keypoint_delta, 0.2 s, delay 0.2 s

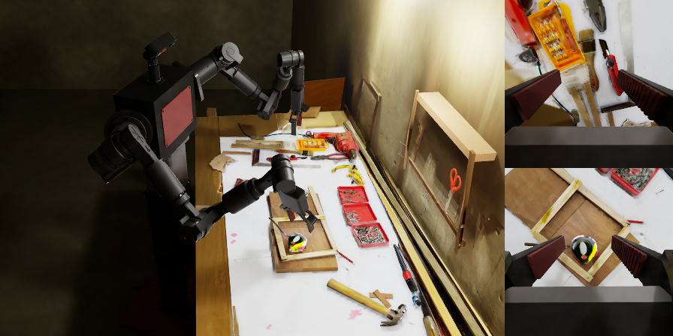R 176 1136 1306, 26 93 28, 73 0 -68, 76. L 207 1145 1986, 1 100 -3, -34 -2 -94, 86. Camera 1265, 0 56 83, 100 0 0

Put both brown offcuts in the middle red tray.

R507482497518499488490498508
